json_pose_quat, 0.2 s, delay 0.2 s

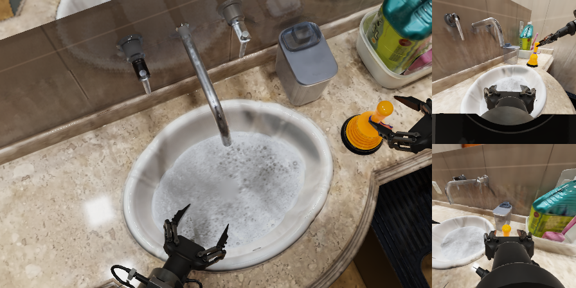R 381 -465 165, 79 30 -53, 35 -94 0, 77. L 330 -57 88, 57 -67 -47, -77 -64 0, 89. Camera 167 -7 1178, 26 -11 -96, -38 -92 0
{"right": {"position": [0.381, -0.465, 0.165], "rotation": [0.086, -0.860, -0.159, -0.477], "gripper": 0.077}, "left": {"position": [0.330, -0.057, 0.088], "rotation": [0.216, 0.778, -0.364, 0.465], "gripper": 0.089}}

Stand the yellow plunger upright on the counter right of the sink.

{"right": {"position": [0.335, -0.480, 0.206], "rotation": [0.084, -0.861, -0.155, -0.477], "gripper": 0.089}, "left": {"rotation": [0.216, 0.777, -0.364, 0.465]}}
